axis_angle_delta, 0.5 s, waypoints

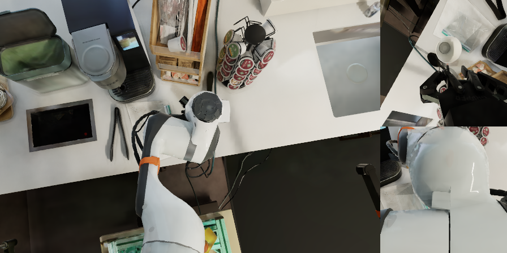R 511 -208 164, 14 4 -99, 82 55 13, 44. Camera 355 -159 1028, 13 -3 -99, -20 -98 0

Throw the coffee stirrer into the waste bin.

position: 2.9 -12.8 -6.6; rotation: -0.21 0.47 -0.86 7.6; gripper: 3.5
